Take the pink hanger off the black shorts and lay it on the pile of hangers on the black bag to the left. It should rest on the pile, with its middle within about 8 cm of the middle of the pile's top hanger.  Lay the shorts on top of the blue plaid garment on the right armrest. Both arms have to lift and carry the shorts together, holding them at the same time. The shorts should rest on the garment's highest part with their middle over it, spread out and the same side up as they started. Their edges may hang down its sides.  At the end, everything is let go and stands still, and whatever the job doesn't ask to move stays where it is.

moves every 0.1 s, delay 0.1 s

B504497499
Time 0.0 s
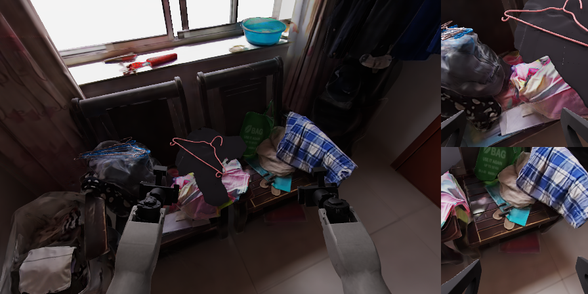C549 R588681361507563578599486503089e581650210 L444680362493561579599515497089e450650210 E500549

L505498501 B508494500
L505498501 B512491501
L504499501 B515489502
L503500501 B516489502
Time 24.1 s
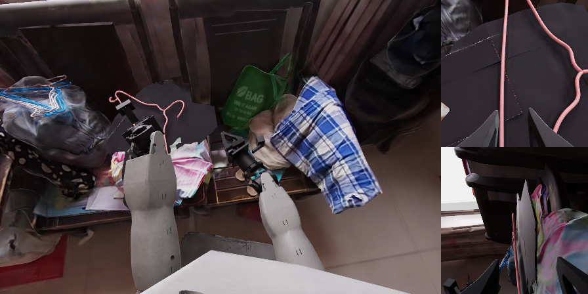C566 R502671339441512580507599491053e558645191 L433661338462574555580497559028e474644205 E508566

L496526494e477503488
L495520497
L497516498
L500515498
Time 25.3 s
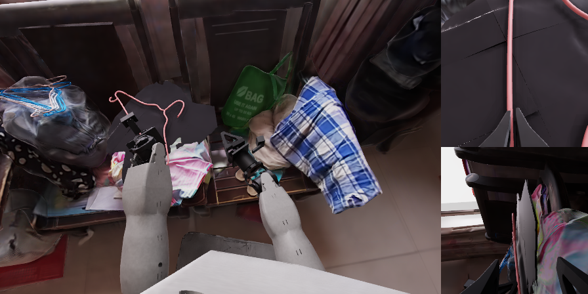C566 R502671339441512580507599491053e558645191 L432672337463575555580496559005e464644200 E508566

L500503499499500500495
L500502499500500500495
L499502500
L500502500
L500502500
L500502500
L500502500
L500502500
L500502500
L500502499
L500502500
L500502500
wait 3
L498484500
L497466500
L487452502
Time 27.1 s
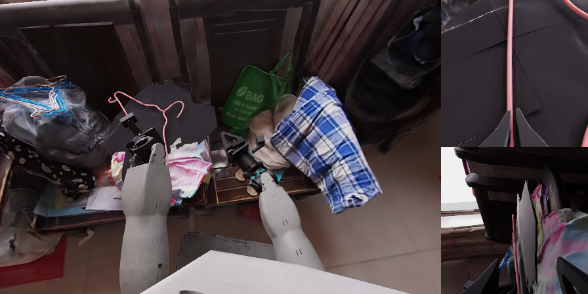C566 R502671339441512580507599491053e558645191 L431670335463576553580498559005e464644200 E508566

L480446507502501500495
L472444509
L466444509505502502495
L474459505501500502495
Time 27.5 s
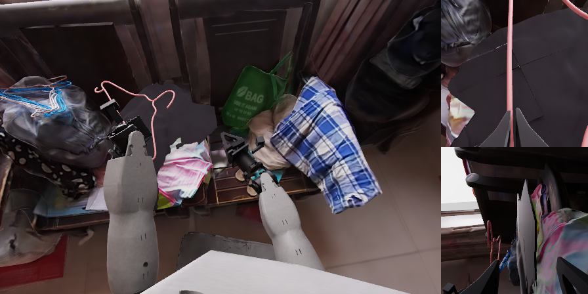C566 R502673339441512580506599490053e558645192 L424654336465576554581496559005e459644205 E508566

R501494501 L471460503499500502495
R500493502 L467457504501502500495
R500498501 L473465504499502501495
R500503499 L458465502498499504495
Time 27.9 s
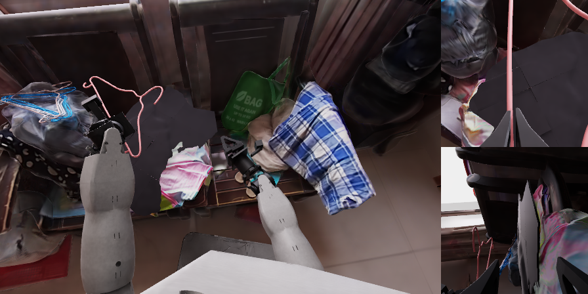C566 R502681339441511580506599491053e559645194 L412650337465575555582496558005e445644206 E508566

R499503499 L459467504
L447469505500502500495
Re497498501 L432468505500501504495e424475503
R501504499e497505499 L432478505500501503495e422476502
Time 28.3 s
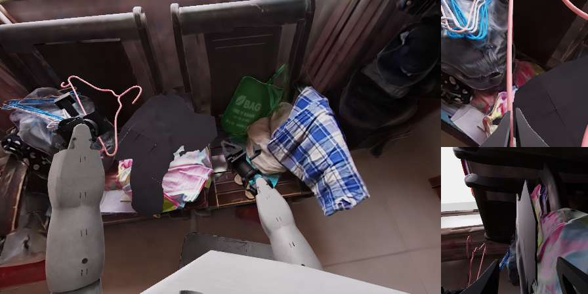C566 R502689339441512580507599490053e559646196 L394649338463576554581498558005e428641207 E508566

R500508498 L430485507e425473500
R499511498 L420486506500502502495e426466499
R499505499 L413485505e427460499
L412484506500501503495e430455500
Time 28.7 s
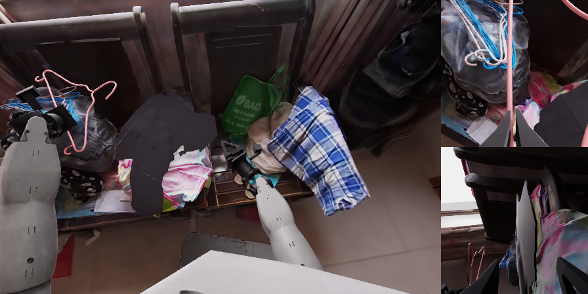C566 R502689339441512580508599490053e559645196 L372644339464576554582499557005e406631206 E508566

L414486507e434452501
L422487506e441453501
R501502500 L428488505499501502495e447453502
R501502500 L447490505e457460501
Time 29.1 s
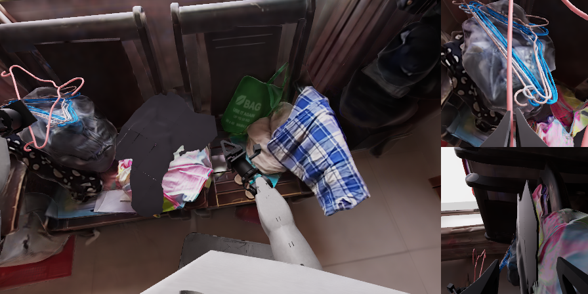C566 R502688339441512580507599491053e558645196 L346641340464576554583499556005e387617206 E508566

R500502500 L465492504e468467500
R500502500 L485496502
R500502500 L499497503
R500502500 L504502502
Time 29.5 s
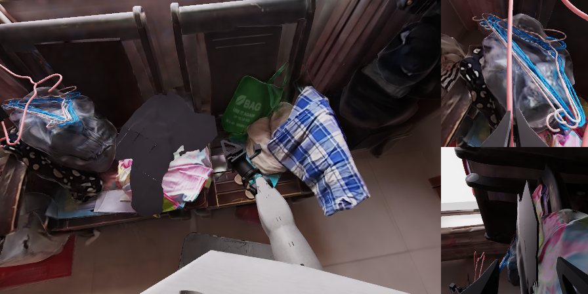C566 R502688339441512580507599491053e558645196 L333637341462575553583502556005e376606207 E508566

R500502500 L503501502
R500502500 L502501502
R500502500 L502500502
R500502500 L501500502
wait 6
L487511514494496500495
L474522527487493500495
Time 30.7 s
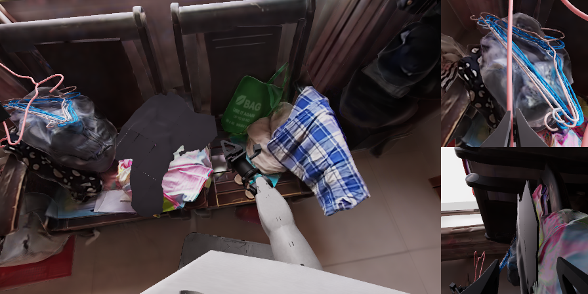C566 R502688339441512580507599491053e558645196 L333638342463576553583501556005e375605209 E508566

L462524539483490500495e477472573
L455517547482489500495e476462587
L450513548481488502495e482461593
L446518546480487502495e495467602
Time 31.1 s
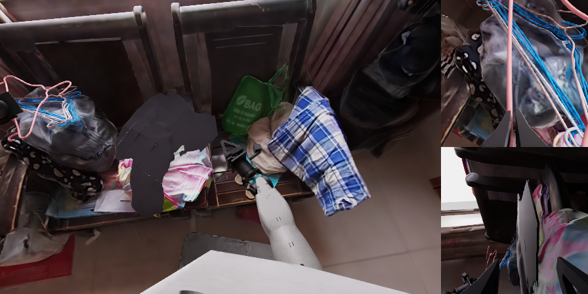C566 R502688339441512580507599491053e558645196 L328649350462584538579509561005e372602224 E508566

L448526538480487501495e501472596
L449532531480487501495e507475593
L453533521483488502495e504475578
L457534513485489502495e502476564
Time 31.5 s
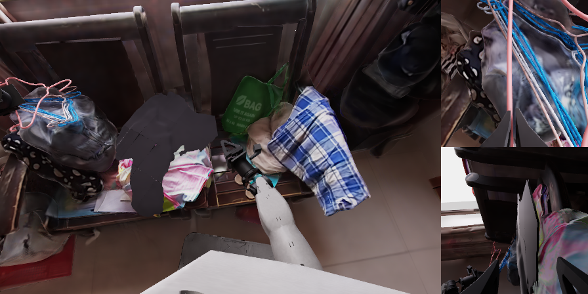C566 R502688339441512580507599491053e558645196 L324655357461588528576514564005e372599237 E508566

L460527507488490503495e498475551
L463523501491492503495e496476538
L468515499494493503495e494478526
L474508497497495503495e493481516
